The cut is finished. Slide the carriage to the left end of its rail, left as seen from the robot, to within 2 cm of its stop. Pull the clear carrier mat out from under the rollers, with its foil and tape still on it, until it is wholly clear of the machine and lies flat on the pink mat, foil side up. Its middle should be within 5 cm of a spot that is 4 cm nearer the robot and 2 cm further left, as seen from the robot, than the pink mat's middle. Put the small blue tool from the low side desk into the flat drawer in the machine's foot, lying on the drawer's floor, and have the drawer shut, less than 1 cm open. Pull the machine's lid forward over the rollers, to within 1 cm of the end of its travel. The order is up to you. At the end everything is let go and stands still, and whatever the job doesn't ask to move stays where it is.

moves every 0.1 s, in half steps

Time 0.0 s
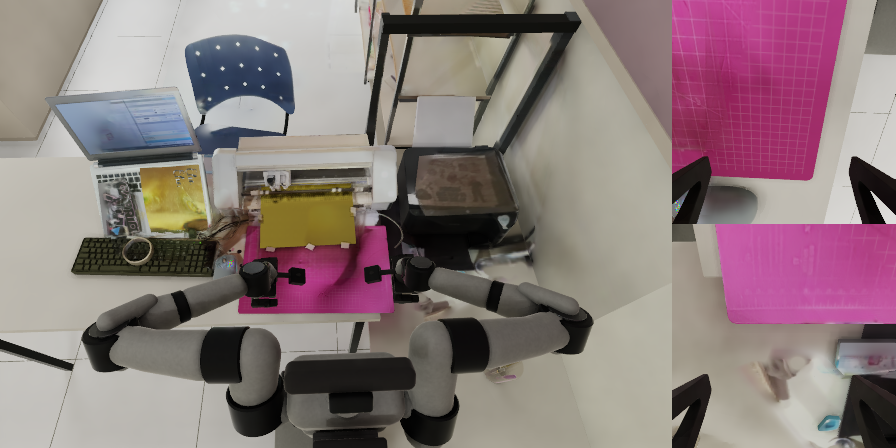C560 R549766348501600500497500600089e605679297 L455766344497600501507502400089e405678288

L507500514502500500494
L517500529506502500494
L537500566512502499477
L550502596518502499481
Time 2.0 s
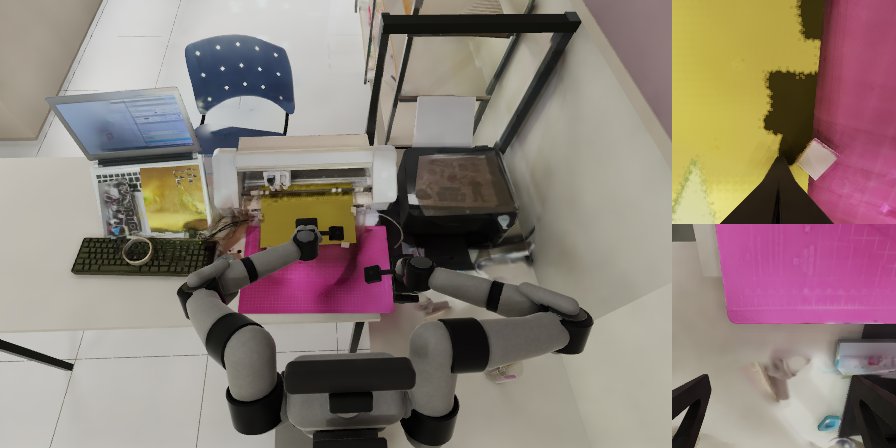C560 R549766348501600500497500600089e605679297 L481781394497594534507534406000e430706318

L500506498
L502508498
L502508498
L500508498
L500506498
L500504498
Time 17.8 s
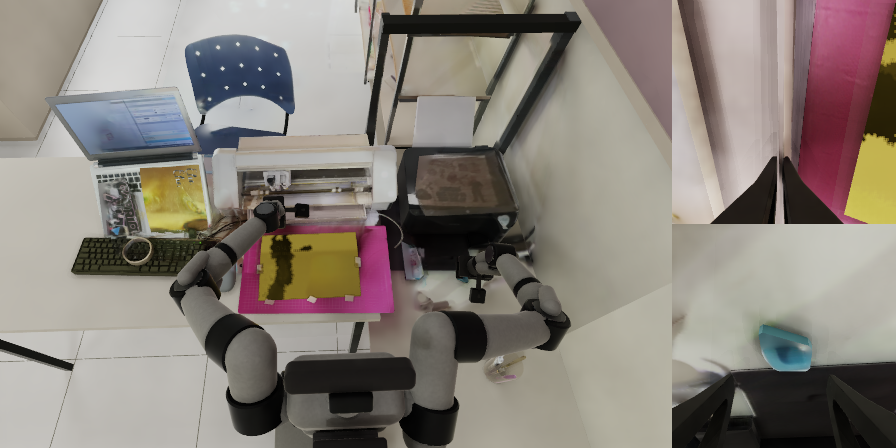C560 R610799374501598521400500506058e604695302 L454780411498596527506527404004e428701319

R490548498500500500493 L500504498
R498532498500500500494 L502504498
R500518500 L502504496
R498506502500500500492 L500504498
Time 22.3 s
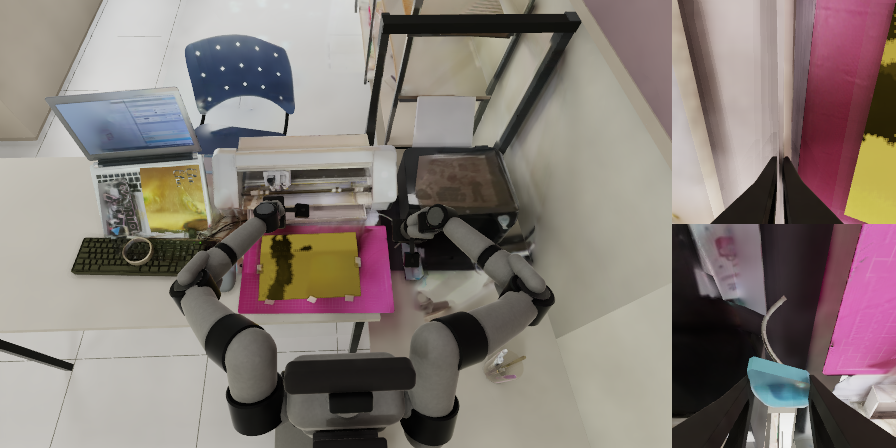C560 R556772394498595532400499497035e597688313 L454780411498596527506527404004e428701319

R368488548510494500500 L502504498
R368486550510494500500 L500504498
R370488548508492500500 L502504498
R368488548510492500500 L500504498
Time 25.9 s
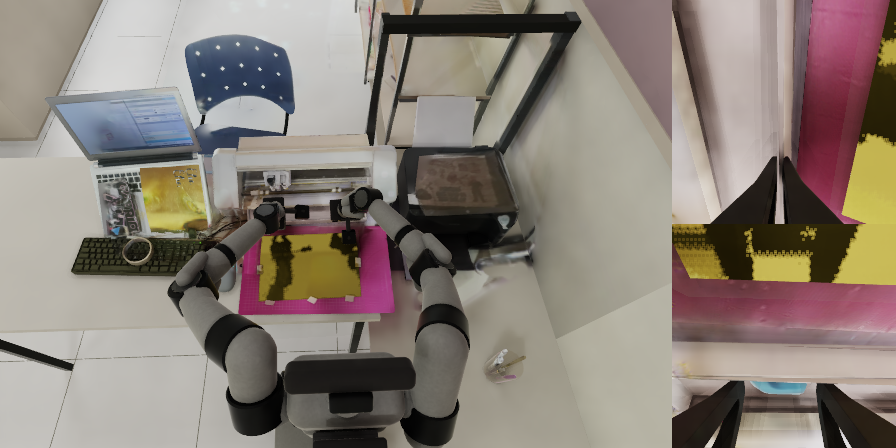C560 R509781420495591540401499490046e556704334 L455780410498596527506527404004e427700318

L500504496
L500504496
L500504496
L500504496
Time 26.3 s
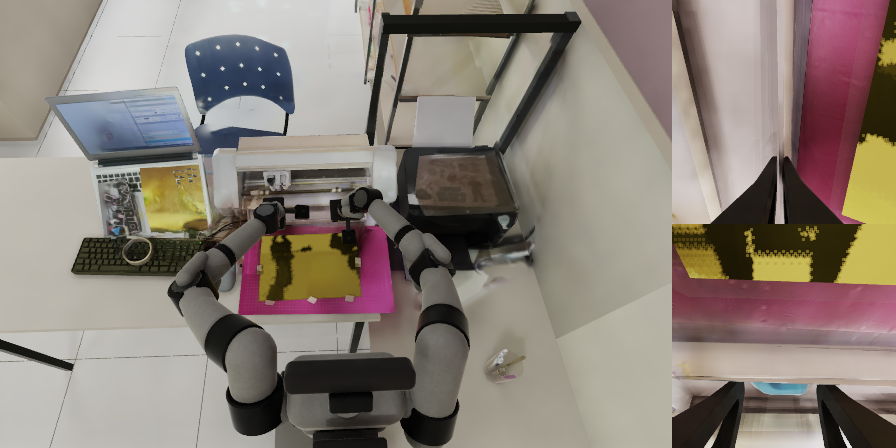C560 R509781420496591540400500490046e556704335 L455780410498596527506527404004e427700318

L500506496
L500504496
L500504496
L500504496
L500504496
L500504496
L500504496
L500504496
L500504496
L500504496
L500504496
L500504496
R500496500 L500504496
R500490500 L500504496
R500480500 L500504496
R500470502 L500504496
R508452496 L500506496
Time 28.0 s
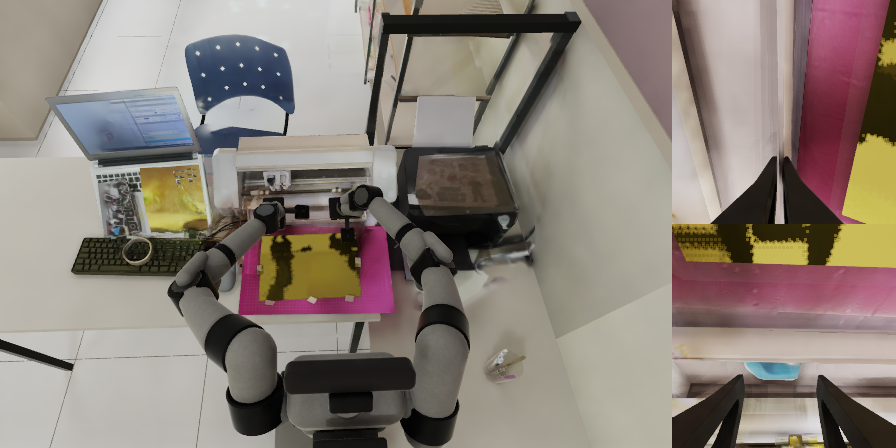C560 R508777419494591540401498490046e559702334 L455780410498596527506527404004e427700318

R513438487 L500504496
R548444458 L500504500
R583460432 L500504506
R618478415500504494500 L497504520
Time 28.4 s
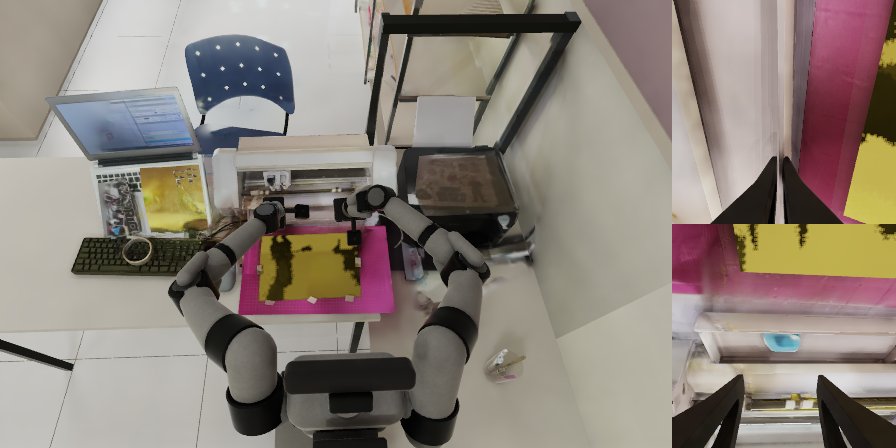C560 R515766409492591541401497488046e575696329 L454780411499596527506527404004e428701319

R632482412500506494500 L495504530
R612480417 L497504534
R597478428 L496504536
R566486449 L497502532
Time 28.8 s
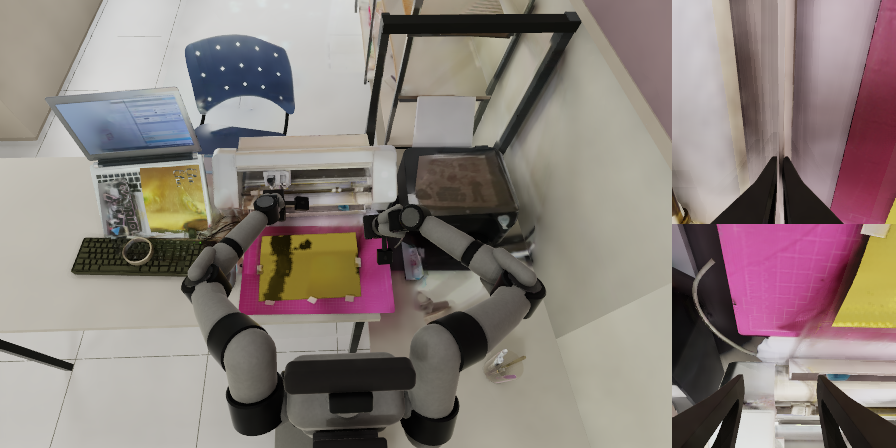C560 R535763394495591541401500490046e594688316 L454780418499596527506527404004e433702323

R542492466 L497502526
R519496483 L497502518
R504498490 L497502512
R500500496 L497504512502500500514
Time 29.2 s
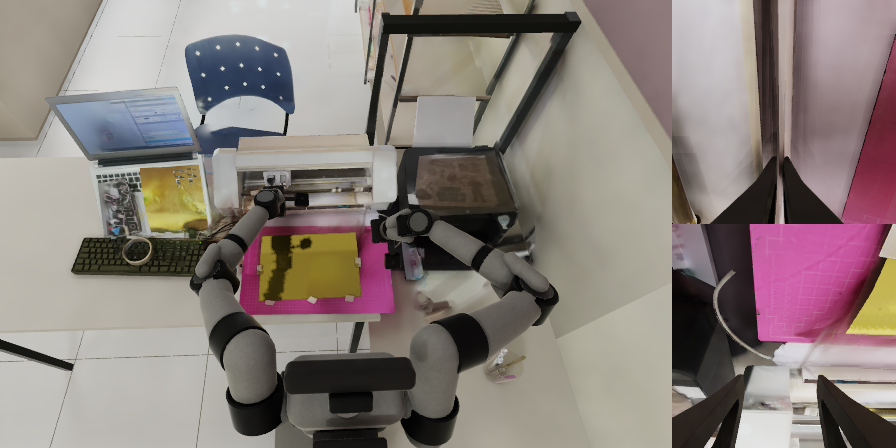C560 R539762391496591541400500490046e597685312 L454780420499597524507524403004e437702325

R500500496 L498504510504500502507
R500502494 L498500510504500502505
R500500496 L497484516
R500500496 L497480518506500502500
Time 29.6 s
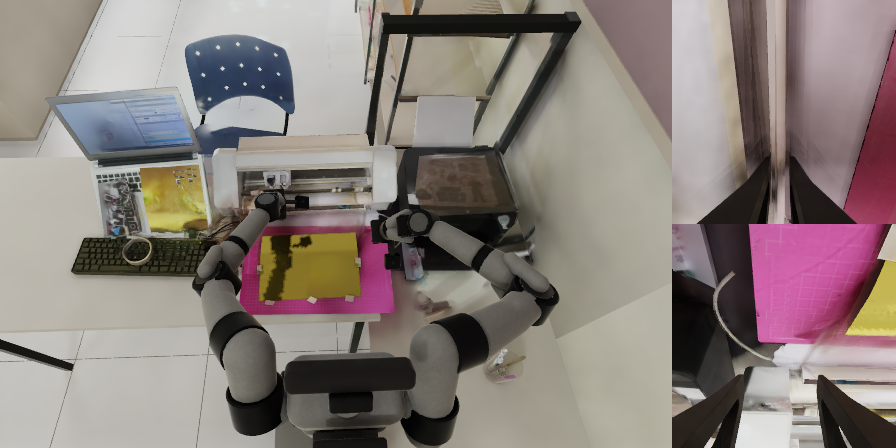C560 R539762391496591541400500490046e597685312 L454784419499597523507523403012e438703325

L495478518506500502500
L497484512
L497486512
L498490508
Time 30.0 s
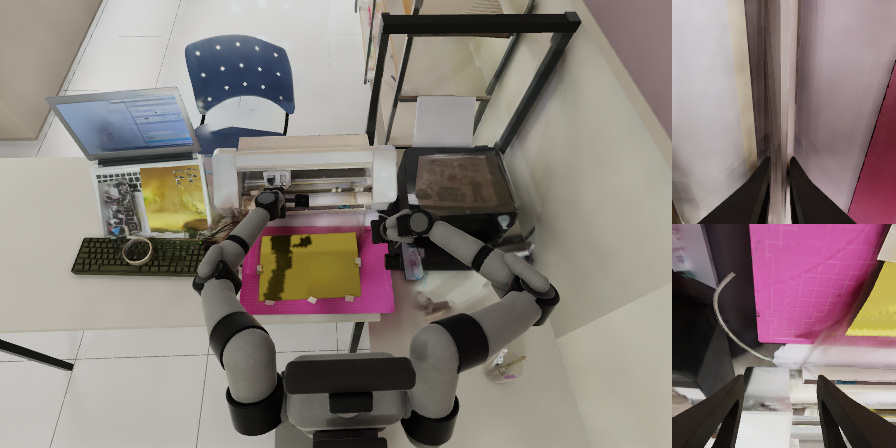C560 R539762390496591541400500490046e597685312 L454783420498597524506524403012e438703325

L500494504
L500494504
L498494504
L498494504
L500494504
L500496504
L498496504
L500496504
L500496502
L500496502
L498496502
L500496502
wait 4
L502494502
L502490502
L502476502
L502462502
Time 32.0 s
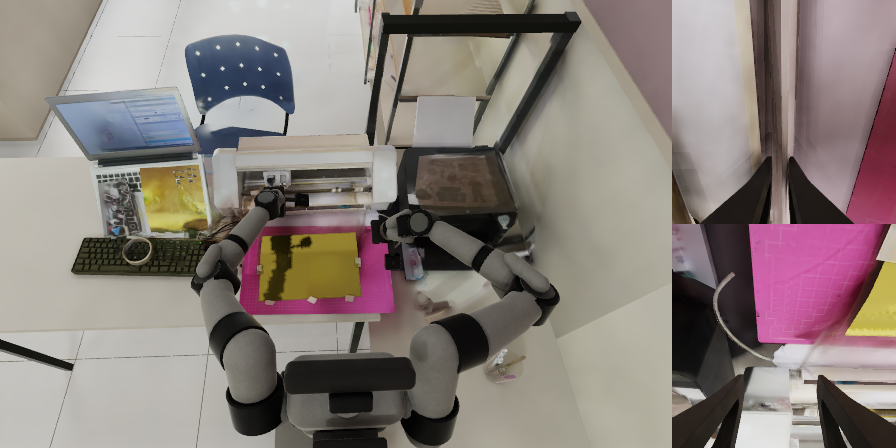C560 R539762390496591541400500490046e597685312 L454780420498597525506525403010e436702325

L514450509516500499500
L525444513530500501500
L542466504542500502500
L546502494550498500500
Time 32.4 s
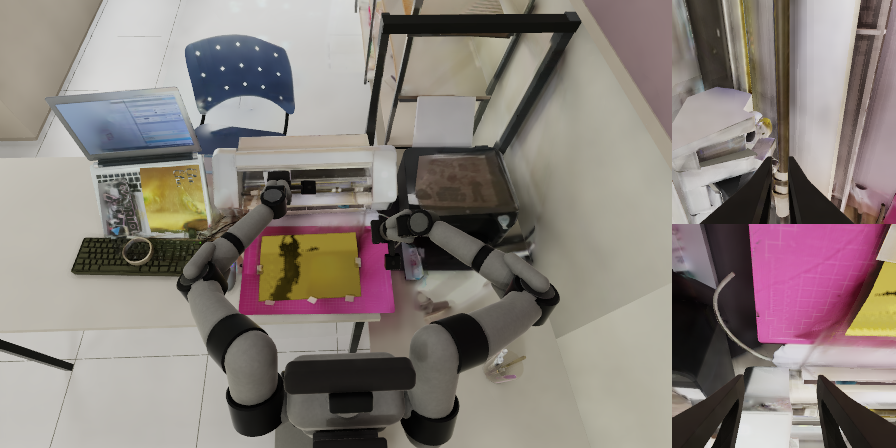C560 R539762390496591541400500490046e597685312 L461761429496583556504556417010e432699322

L548520490552498500496
L544524492552498502500
L540524504544500502493
L535530514534500501500
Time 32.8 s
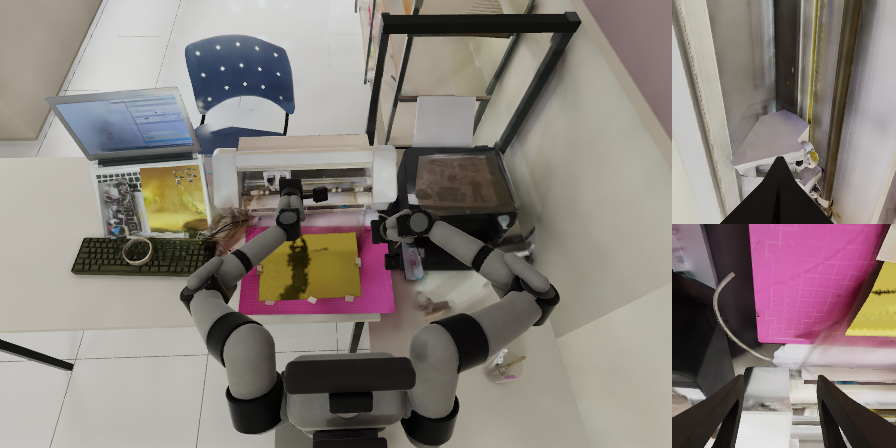C560 R539762390496591541400500490046e597685312 L469756433494552585502585448000e432709320

L529540527514500499500
L512548537
L508548536490500498500
L511546532490500498500
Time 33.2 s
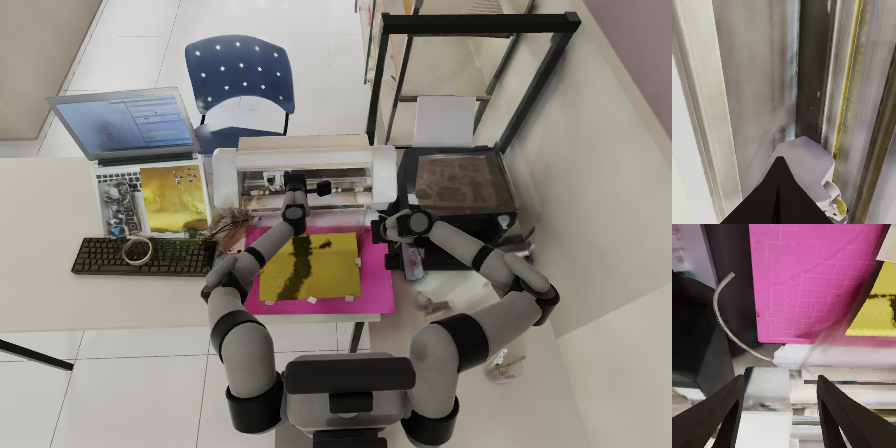C560 R539762390496591541400500490046e597685312 L470758442494547588503588453000e440713323

L511540521490500498500
L508538506490500498500
L506538496490502498500
L500540490490500500500
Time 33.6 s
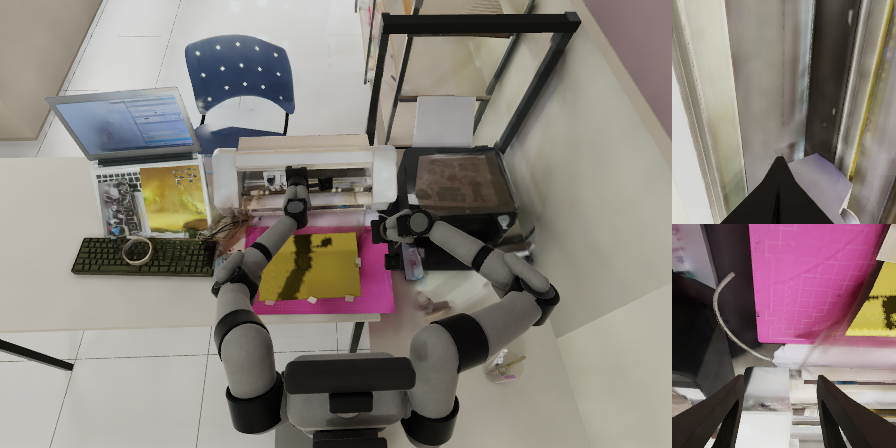C560 R539762390496591541400500490046e597685312 L471758446495547588503588453000e445712326

L501540486490500500500
L503538486492500500500
L501538484490500500500
L501540484490500500500
L499532488492500498500
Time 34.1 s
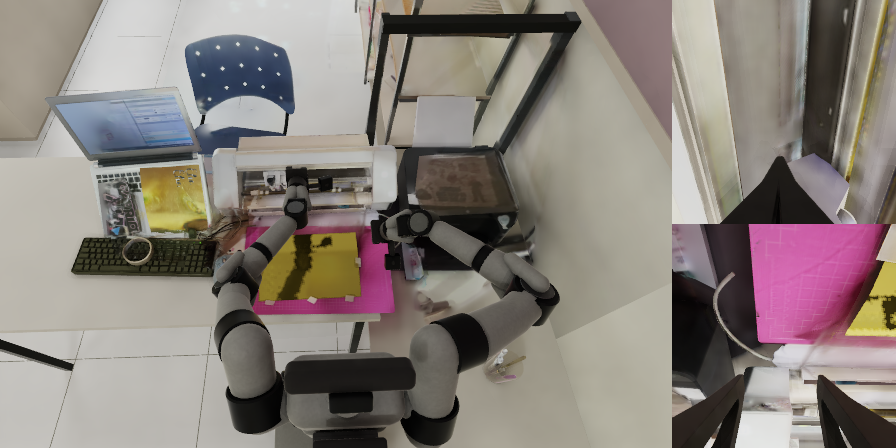C560 R539762390496591541400500490046e597685312 L471759446494547588503588453000e445712326

L500526490
L498518492
L500508496
L502506498
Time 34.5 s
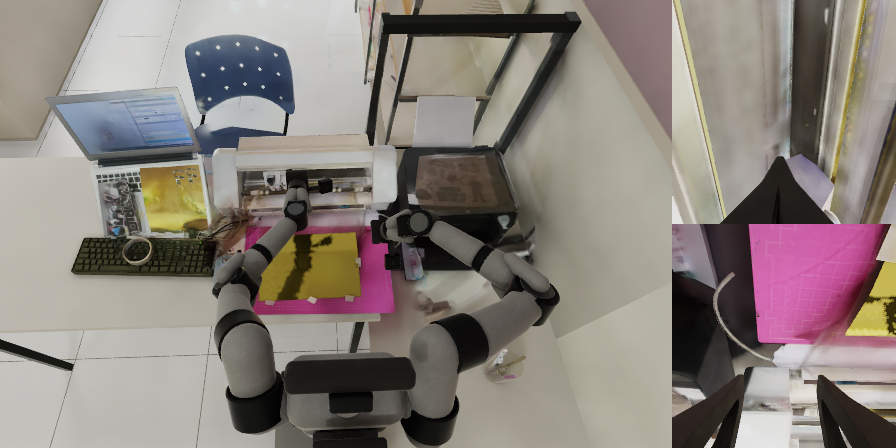C560 R539762390496591541400500490046e597685312 L471762445495549587503587451000e445713326

L502504498
hold
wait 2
L496500500
L488500499
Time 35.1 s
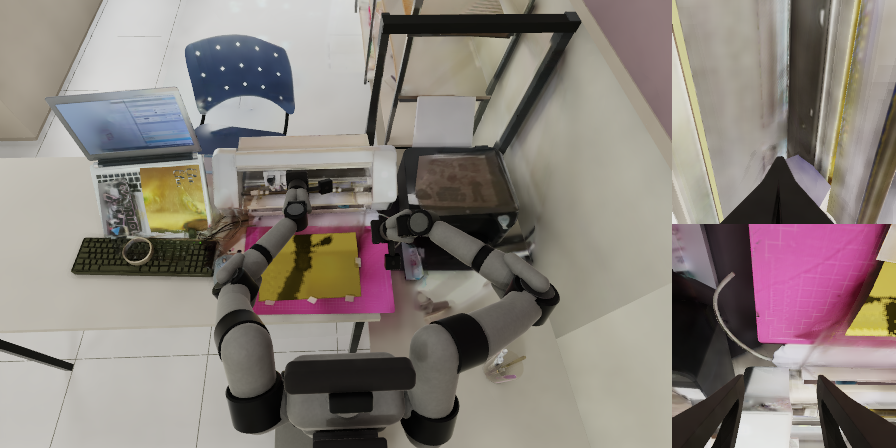C560 R539762390496591541400500490046e597685312 L471762445495550587504587450000e445713325

L474500499
L462498498
L456496498
L444498498
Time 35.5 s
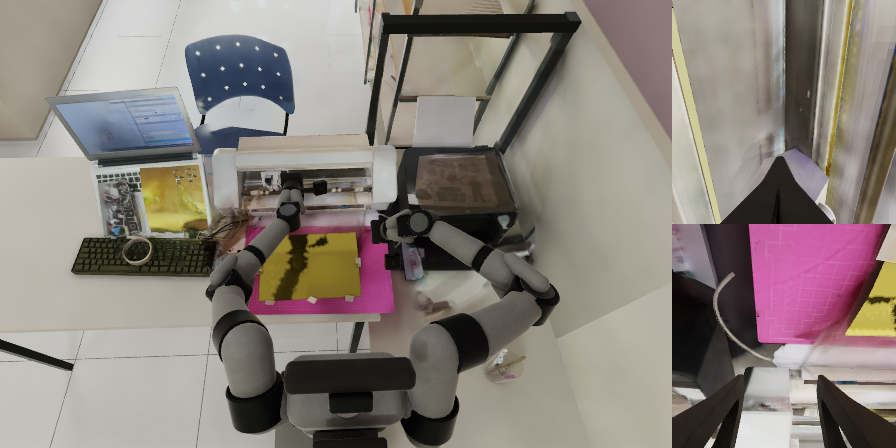C560 R539762390496591541400500490046e597685312 L467763444497550586503586450000e441713324

L440498499
L440498499
L444496500
L450496500
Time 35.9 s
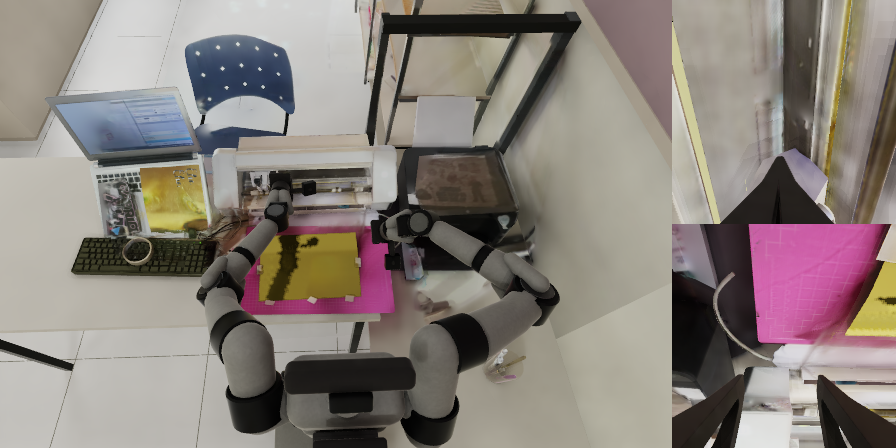C560 R539762390496591541400500490046e597685312 L458763444496551586503586449000e437712322

L462496500
L470498501
L480496501
L484496501
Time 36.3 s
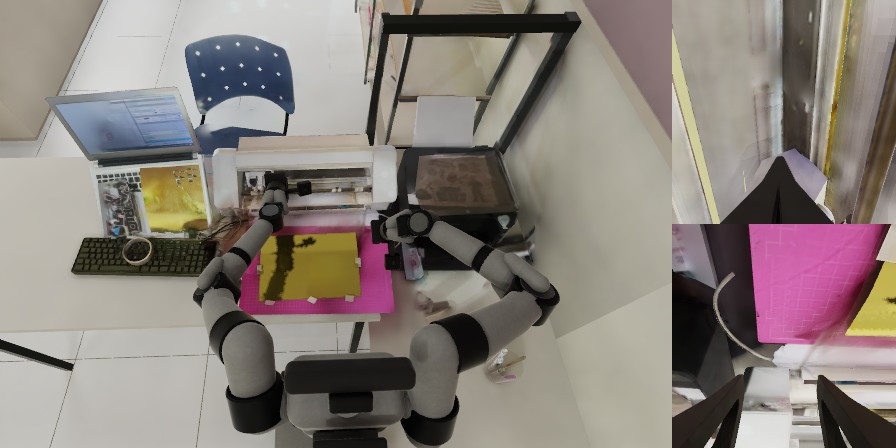C560 R539762390496591541400500490046e597685312 L455763444496551586503586449000e436712322

L486496501
L488496501
L488496501
L490496502
L494496502
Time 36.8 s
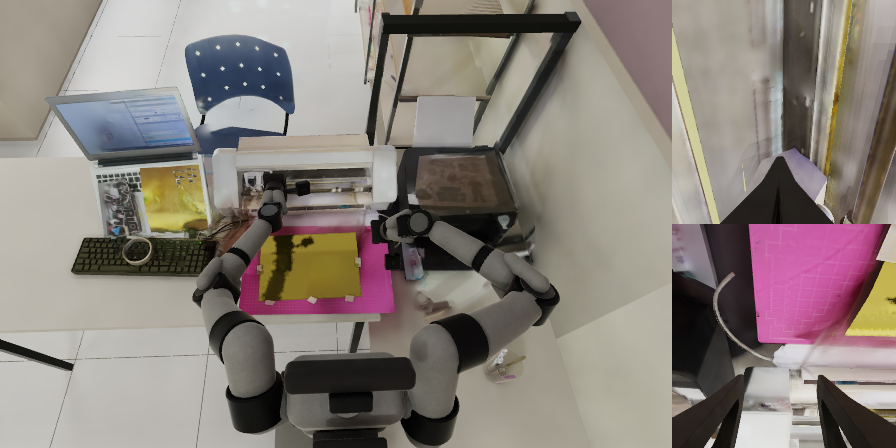C560 R539762390496591541400500490046e597685312 L454763444496551586503586449000e435712321

L498496502
hold
L498496502
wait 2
L504494490
L509488480
L522482461
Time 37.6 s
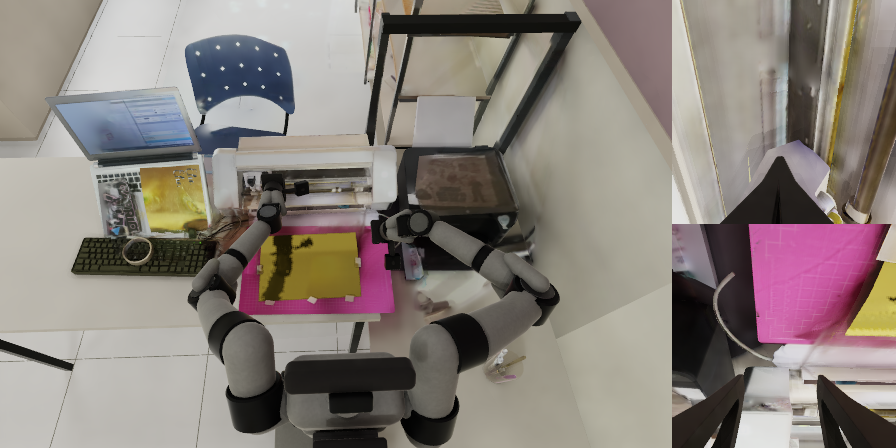C560 R539762390496591541400500490046e597685312 L453761441494550587504587450000e433712320

L536478448
L542472460528502503514
L533470475558500505514
L535488480564502505524
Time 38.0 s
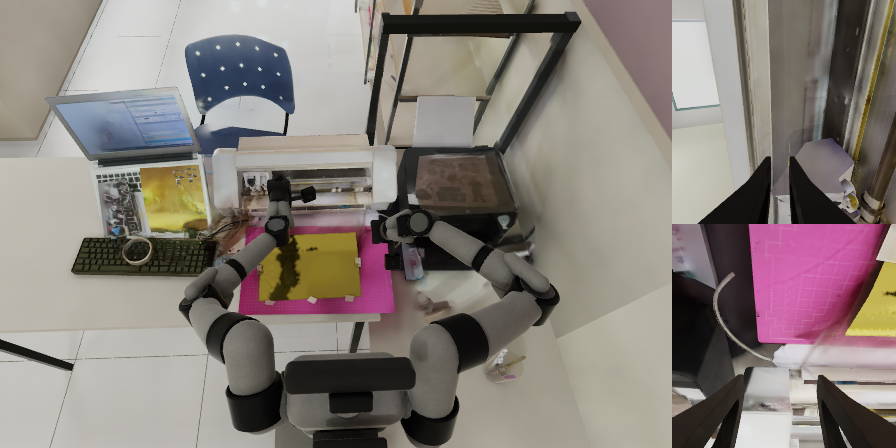C560 R539762390496591541400500490046e597685312 L459752435493523597501597477015e430716316

L537498484560502503515
L536490508538502502509e546566496
L531492521514504501500e542544502
L525498521
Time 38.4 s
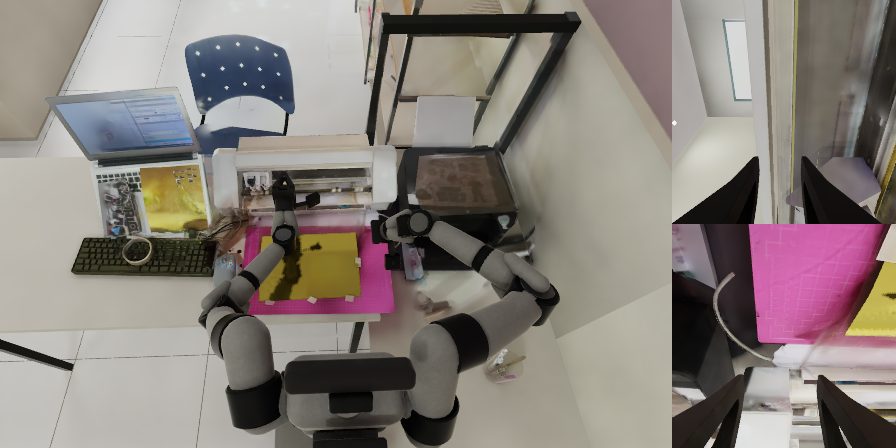C560 R539762390496591541400500490046e597685312 L462749437493498600500600502027e436727314

L519506515
L514510507
L512502505e508514496
L514502503e508514496
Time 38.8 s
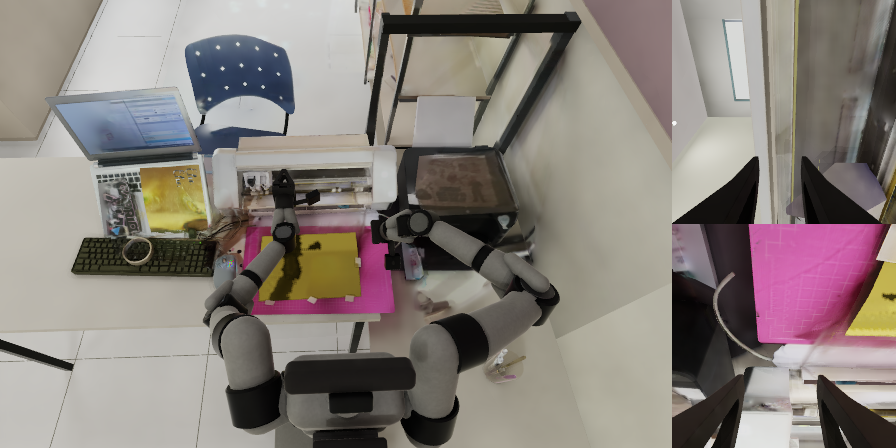C560 R539762390496591541400500490046e597685312 L461750438492498600499600501027e438728315

L518508499
L520508497
L520506499
L514502501
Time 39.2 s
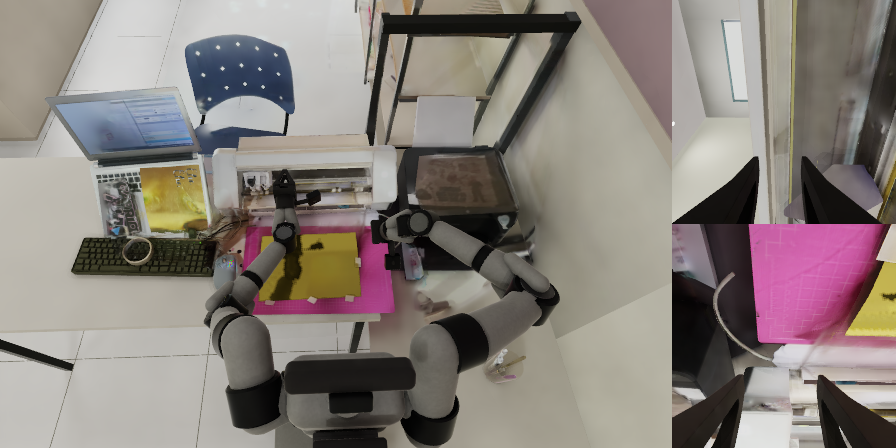C560 R539762390496591541400500490046e597685312 L462750438493499600500600501027e438729314

L510502500
L504502498
L504502498
hold
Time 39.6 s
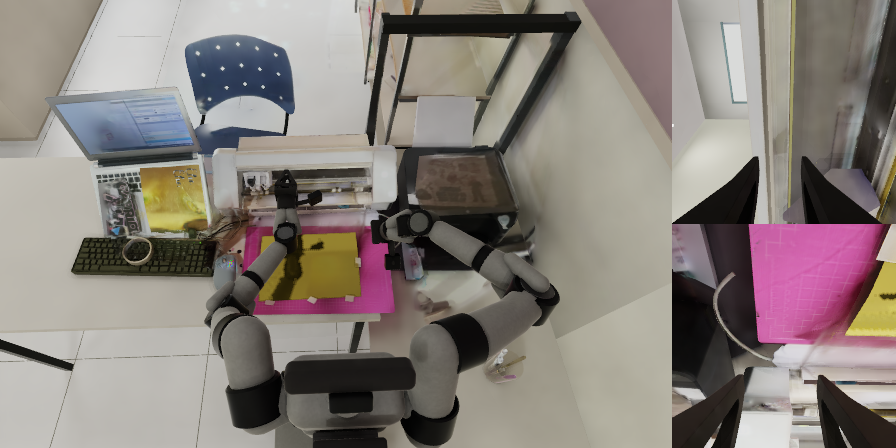C560 R539762390496591541400500490046e597685312 L463750438493499600500600501027e439729314

hold
hold
L498500506
L497500512
L497498518
